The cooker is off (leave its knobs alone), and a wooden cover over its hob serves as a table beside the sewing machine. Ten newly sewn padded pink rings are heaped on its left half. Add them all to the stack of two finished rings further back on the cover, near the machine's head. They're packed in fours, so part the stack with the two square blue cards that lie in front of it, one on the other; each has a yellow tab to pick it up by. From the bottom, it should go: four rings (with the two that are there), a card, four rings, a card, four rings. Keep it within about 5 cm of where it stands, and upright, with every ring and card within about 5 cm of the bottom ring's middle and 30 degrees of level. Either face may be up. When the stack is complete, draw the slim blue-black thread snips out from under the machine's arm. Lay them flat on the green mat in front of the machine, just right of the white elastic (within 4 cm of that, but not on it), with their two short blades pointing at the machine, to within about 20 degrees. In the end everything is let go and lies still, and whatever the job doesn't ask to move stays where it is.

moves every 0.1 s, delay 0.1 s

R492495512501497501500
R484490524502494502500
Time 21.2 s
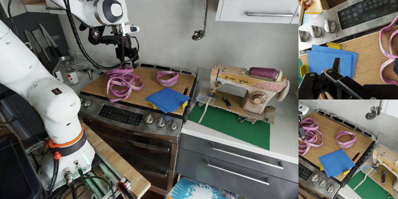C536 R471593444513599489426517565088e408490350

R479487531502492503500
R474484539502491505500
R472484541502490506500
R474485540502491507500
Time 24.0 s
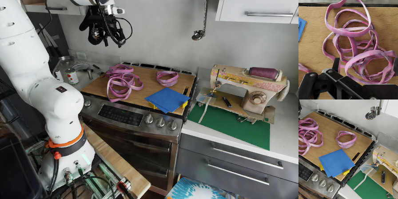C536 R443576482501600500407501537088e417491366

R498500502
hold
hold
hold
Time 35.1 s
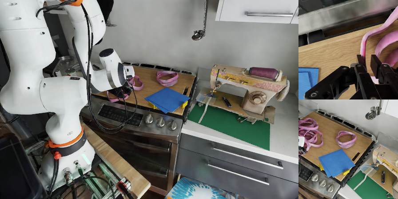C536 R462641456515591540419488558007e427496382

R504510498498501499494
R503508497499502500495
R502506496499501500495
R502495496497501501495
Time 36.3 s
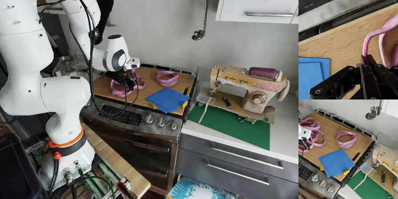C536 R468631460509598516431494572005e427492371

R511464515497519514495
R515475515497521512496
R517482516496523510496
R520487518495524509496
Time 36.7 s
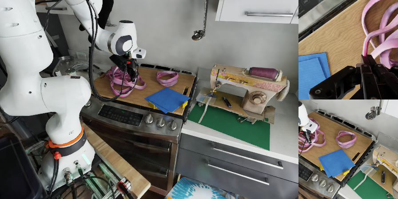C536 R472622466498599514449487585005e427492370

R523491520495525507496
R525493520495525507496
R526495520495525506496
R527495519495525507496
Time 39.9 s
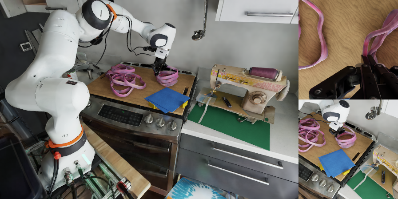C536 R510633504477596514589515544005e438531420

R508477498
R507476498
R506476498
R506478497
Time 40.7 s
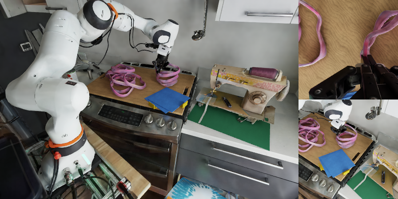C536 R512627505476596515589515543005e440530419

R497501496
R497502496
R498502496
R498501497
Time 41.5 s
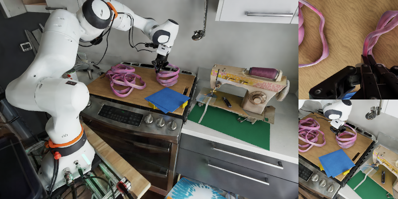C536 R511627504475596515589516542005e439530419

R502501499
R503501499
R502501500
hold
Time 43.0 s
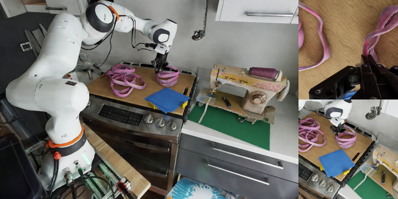C536 R511631505476597506592520534005e441534421

R505511503497500501496
R504506503
R504505503
R504505503
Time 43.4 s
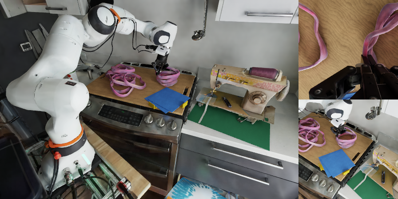C536 R511632505476597505592520534005e442537422

R503505503
R504505504
R504503506
R502500508
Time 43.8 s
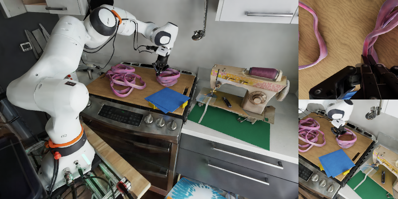C536 R512634504475597503592523533005e443538422

R500497507
R499496505501500500524
R498497502501500500524
R499498500501500500523
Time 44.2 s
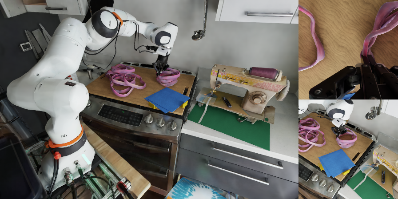C536 R512634506476597503592522534017e444540423

R499499499501500501511
R501489498
R504479498
R495469502501498500500
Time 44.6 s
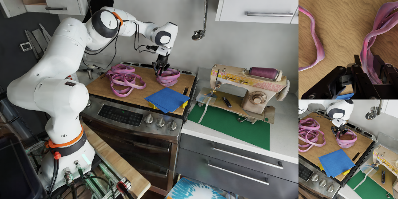C536 R513632506476597503591522534029e444539422

R486461506501496499500
R472465510501493498500
R461471512500490497500
R457479511499489496500
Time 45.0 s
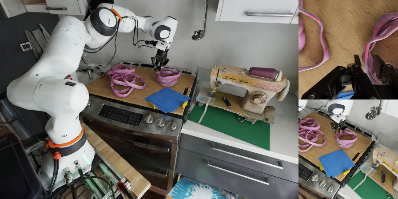C536 R508623510476597504590520539029e442537422

R455485510499489496500
R455488508499489496500
R459489506500489496500
R460489506500489496500e475477493
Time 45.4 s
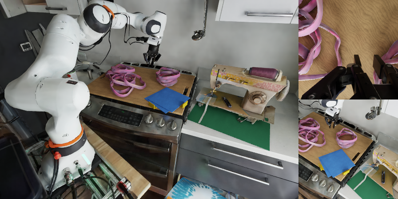C536 R494620517479598501586518548029e435535423

R460489507501488496500e476477492
R460490508501489496500
R458490510502488497500
R458491510501488496500
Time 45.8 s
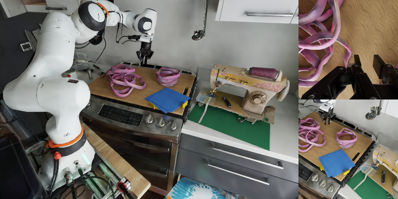C536 R483617522483599499581515557029e429533423

R460492509501488497500
R471494504501491497500
R477495503501492498500
R482495502502493498500
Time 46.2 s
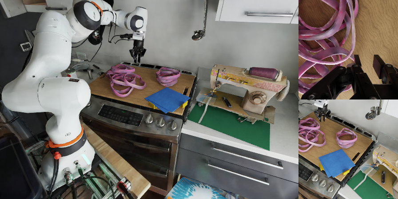C536 R472616526485599497576513563029e425532423

R483494502502493498500
R484494502502493498500
R485494501501493498500
R487494500501493498500
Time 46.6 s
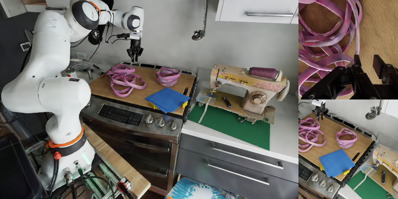C536 R468615528487599498574512566029e423531423

R489495500501493498500
R490494501501494498500
R491494501501494498500
R492494501501494498500
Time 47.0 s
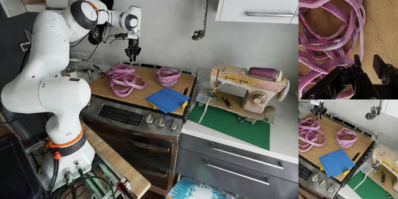C536 R465615529487599497573511568029e421531423

R494495500501495499500
R497496499501495499500
R499496497501496499500
R499497497501496499500
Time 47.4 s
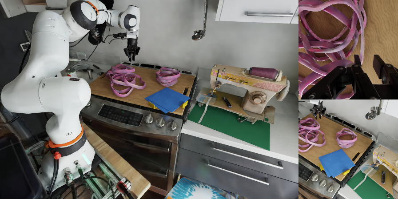C536 R463614530488599497572511569029e421531423

R499497497501496499500
R499497497501496499500
R499497497501497499500
R498497497
R498499496
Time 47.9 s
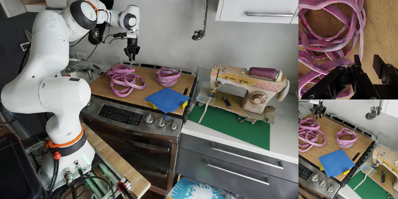C536 R464614530489599498570509571029e421531423

R498500496
R499501497
R499501498
hold
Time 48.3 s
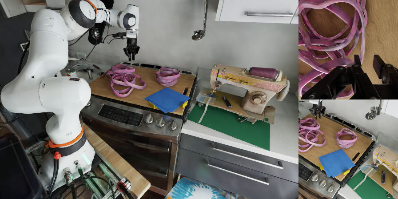C536 R463614529489599498569510571029e420529422

hold
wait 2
R502515502499505500500
R503529504498509501500
R504531504498510501500
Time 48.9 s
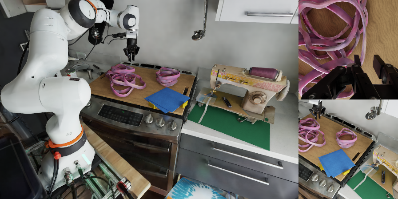C536 R463616528488599497571510569029e420530422

R503537506499510501500
R502540508500509501500
R499539508500507502500
R497536508501506502500
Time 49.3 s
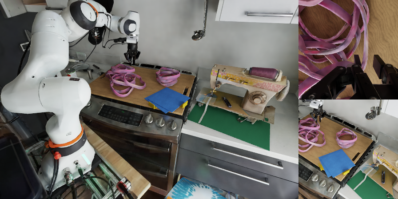C536 R464625527489599496574511567029e420532423

R497529509501506502500
R498523509501505502500
R498515507501505502500
R498510505502505503500
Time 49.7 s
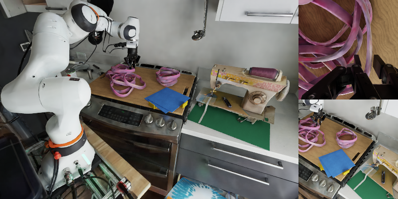C536 R463631527489599495574511566029e419534424

R498508506502505503493
R498507506502505503493
R497505506502504502493
R497504507502504502500
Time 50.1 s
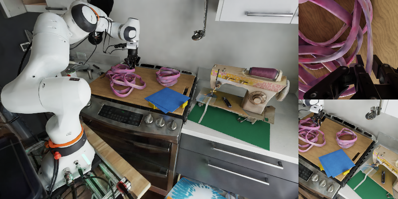C536 R463632527489599496575511566021e419534425

R497504507501504502479
R497504506501504503479
R498504505501504502481
R501504504500503501492
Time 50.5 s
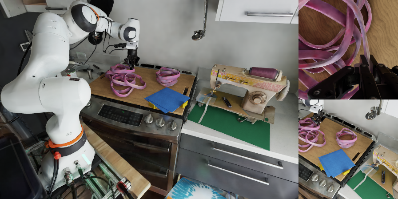C536 R462632528487599497576512564008e419534425

R503504502500502500493
R502503502499501499493
R502491502
R501479503500499499493
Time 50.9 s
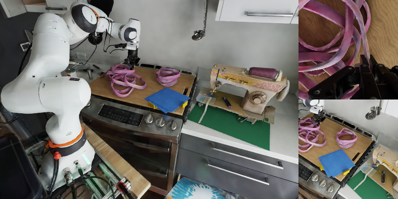C536 R463632528487599498577512562008e419535425

R505475503500491500493
R508474503500483501493
R512479501501476502493
R518484499501472503493
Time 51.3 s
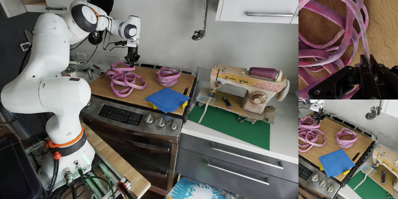C536 R464626529486599498568512572008e421535425

R520489496501470502493
R521492496501469502493
R520493495500468501493e525507500
R519493494500468501493
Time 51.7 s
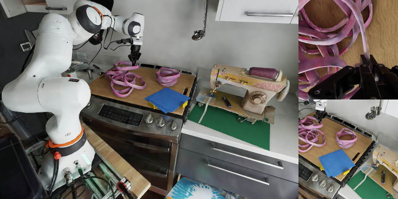C536 R468624528483598496548512587008e426536425

R519492494501468501493
R520491493501468501493
R520491491501468500493
R520491491501468500493
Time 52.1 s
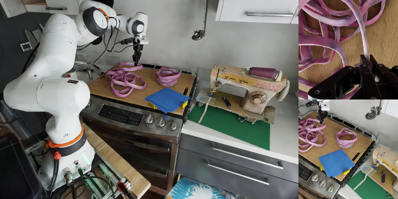C536 R472623526482598493518511598008e431537425

R519491490501469500493
R519491490501469501493
R520491489501469501493
R520491488501468501493
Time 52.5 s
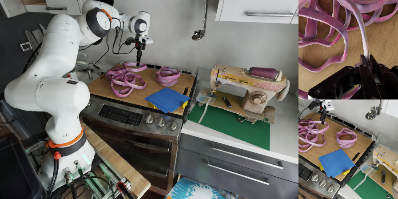C536 R476622524482598490493509599008e434538424

R521491488501468501493
R520491488501468500493
R520491488501469500493
R520491488501469501493
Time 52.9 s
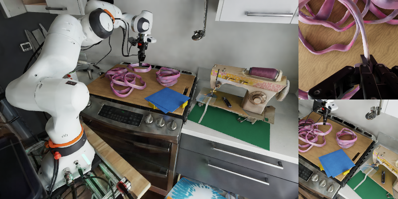C536 R480621521483598488465506593008e436538424

R520491488501469501493
R520491488501468501493
R521491488501468501493
R520492488501469501493
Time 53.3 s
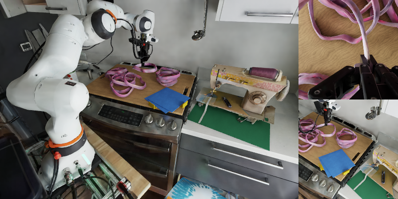C536 R485620518485598485436502577008e439538423

R521492488501469501493
R521492488501469501493
R521492488501468501493
R520491488501468501493
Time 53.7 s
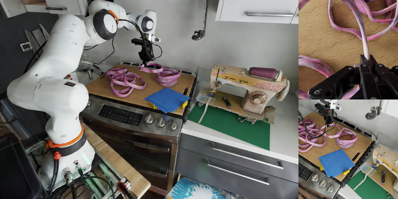C536 R489620516487598483419499559008e440538423

R520491489501469501493
R520491489501469501493e513496493
R520491489501469501493
R520490490502469502493
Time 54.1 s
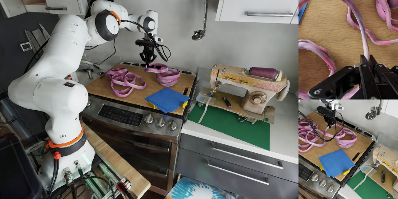C536 R493621513490598480406497534008e443539422

R521489490502469502493
R521488491503469501493
R521487491503469501493
R520488491503469501493
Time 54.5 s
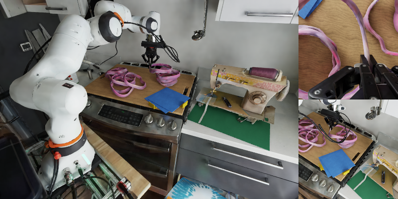C536 R499622511492598480400493502008e445539421

R519488489502468501493
R518488488502468501493
R517489487502468502493
R516489486502469502493
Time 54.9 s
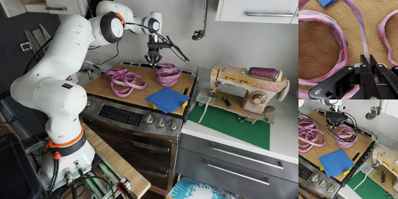C536 R504622509495598481403491477008e447539421

R516489486502469502493
R516489485502469502493
R514489486502470502493
R512489486502473501493
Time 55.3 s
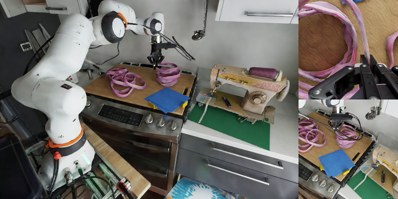C536 R509623507497598482414489451008e449537419

R510488487502476501493
R509488488501478500493
R508488488501479500493
R508488489501479500493
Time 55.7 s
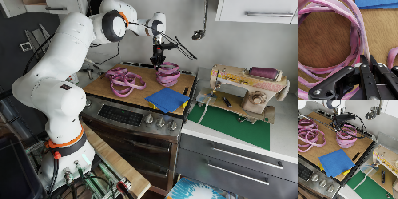C536 R513624506499599483425488435008e450536418

R507488489501482500493
R505488490501487500493
R502487491500491499493
R501487493500493499493
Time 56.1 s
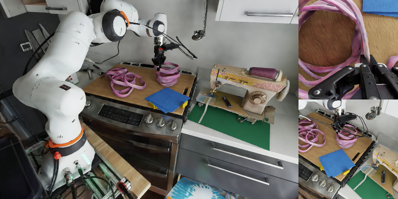C536 R514624505499599484432488428008e450535417

R500486493500493499493
R500486493500494498493
R501486493500494498493
R500488493500496499493
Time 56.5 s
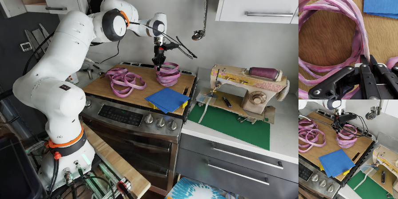C536 R514622504501599484435489425008e450533416

R499491494
R500496495
R501501498
R501504500
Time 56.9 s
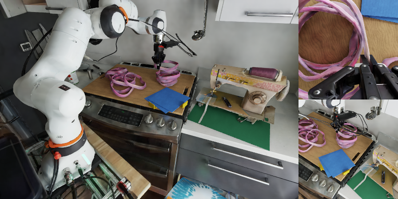C536 R514620503501599484436489424008e450530415

R502504501
R502502502
R502501502
R502501503
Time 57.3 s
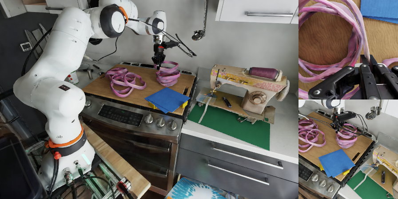C536 R514620502501599484436488424008e450530415

R502501503
R502501503
R502501503
R502501503
R503509503502502501493
R504518504504504502493
R503523503504504503493
R499526502504504504493
R495522502503504504493
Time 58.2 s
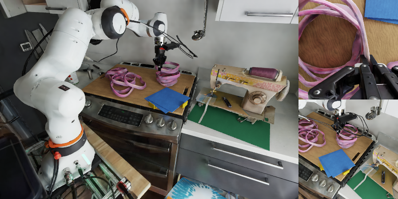C536 R517625503502599486435490424008e451532415

R492516502503504504493
R490509502502503504493
R490504502502503504493
R490502502502503504493
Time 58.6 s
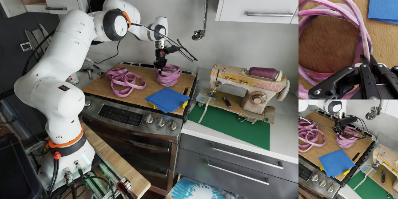C536 R517629503501599486435490424008e452533415

R491501501502503504493
R491501501502503504493
R491501501502503504493
R492501500502503503493
R495501499501502502493
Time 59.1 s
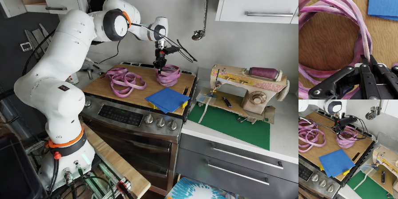C536 R515629504499599487434490425008e452533415

R497500498
R498499498
R498499498500501500521
R498499498500501500521
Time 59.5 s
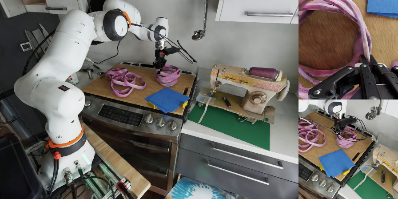C536 R515630504498599488434489426008e452533415

R498498498500501500521
R499497499500500500509
R500486501
R500475503
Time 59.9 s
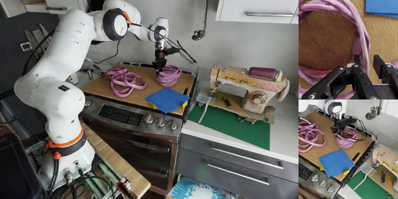C536 R515629503497599488433489426029e452532415

R501465494500505499500
R502458485500510499500
R506462471500517499500
R508470460500521499500
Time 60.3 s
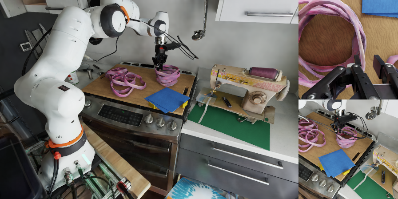C536 R516619502498600490427492432029e450527412

R510481452499524499500
R512488451500525499500
R513495453501525499500
R514498456501525498500
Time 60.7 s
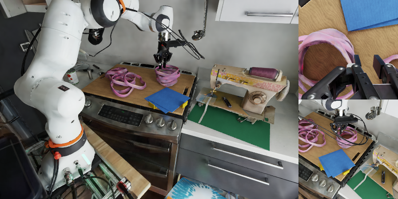C536 R521613486497600491410493456029e448517404

R515500457501525498500
R516501458502525498500
R517502460502525498500
R519503460502525498500
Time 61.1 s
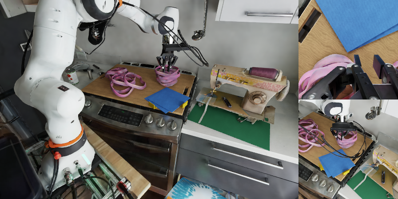C536 R525614475496600493402495479029e447511399

R519504461502525498500
R520505462502525497500
R521506463502525497500
R521507463501525497500
